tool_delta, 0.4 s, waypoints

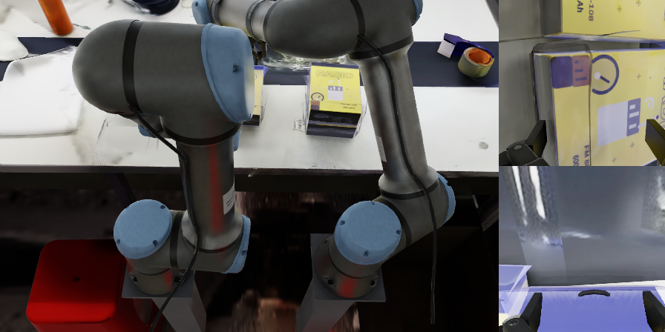R -23 947 938, -2 97 -25, 100 1 -7, 87. L -34 924 781, 4 87 49, 7 -49 87, 88. Camera 997, 0 85 53, 100 0 0

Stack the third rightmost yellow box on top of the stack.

R492519481500499500501 L480513481499500500499
